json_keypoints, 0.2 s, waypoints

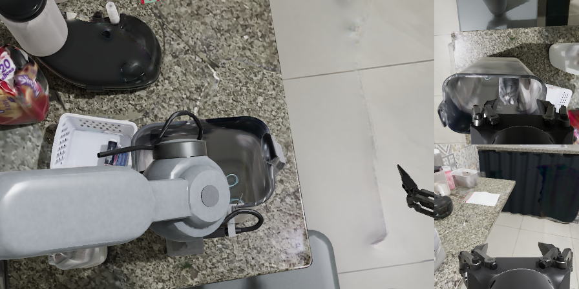R 310 -328 243, 81 22 -54, 27 -96 2, 89. L 302 70 328, 19 5 -98, 1 100 5, 70. Camera 115 33 1337, 23 -3 -97, -14 -99 0
{"right": {"points": [212.9, -354.1, 307.8, 295.0, -274.9, 241.6, 325.0, -380.1, 243.4]}, "left": {"points": [278.8, 64.6, 445.5, 302.2, 115.2, 330.0, 301.2, 25.3, 325.6]}}

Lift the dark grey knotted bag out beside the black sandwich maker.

{"left": {"points": [276.2, 54.3, 442.9, 302.1, 106.5, 328.5, 300.2, 15.3, 323.0]}}
